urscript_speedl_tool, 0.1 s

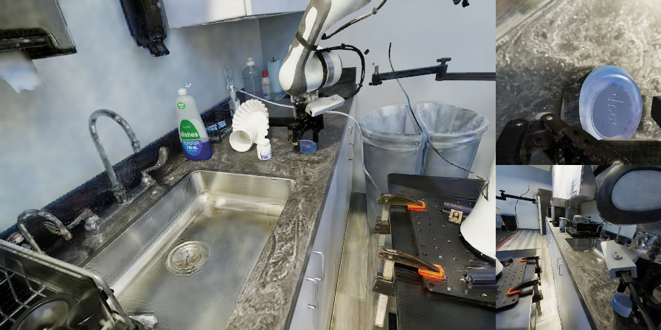R 156 407 864, 2 100 0, -83 2 -55, 85. Camera 569, -6 46 88, 99 14 0

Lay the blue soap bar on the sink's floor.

speedl(in_tool([0.000, 0.000, 0.000, 0.02, 0.00, 0.02]), a=5)
rq_move(128)
